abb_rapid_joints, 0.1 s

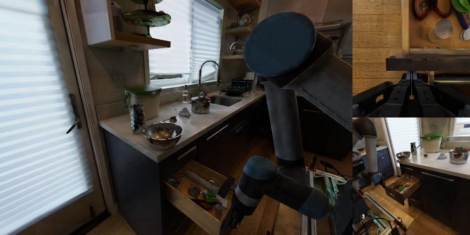R joints -172 -34 143 -207 -91 8, 337 181 -193, 14 0 -99, 0 -100 0, 1. Camera 255 604 367, 62 -70 -34, -75 -66 1
MoveAbsJ [-171.5,-34.5,143.0,-206.7,-91.1,8.3], vmax, fine, tool0;
g_MoveTo 1.2;

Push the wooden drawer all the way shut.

MoveAbsJ [-171.7,-32.9,141.8,-209.7,-91.5,8.0], vmax, fine, tool0;
g_MoveTo 0.0;
